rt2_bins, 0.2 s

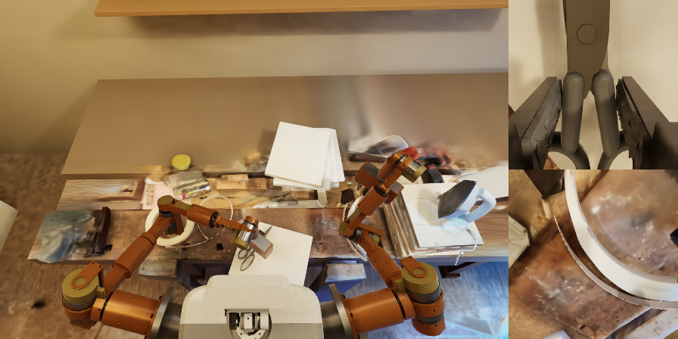R 431 -460 234, 1 1 -100, -72 -70 -1, 84. L 256 2 130, 0 -1 -100, -65 -76 0, 24. Camera -88 -22 1299, 52 2 -85, 0 -100 -2

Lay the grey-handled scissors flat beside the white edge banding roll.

0 128 128 128 128 128 128 1 129 129 128 128 128 128 254
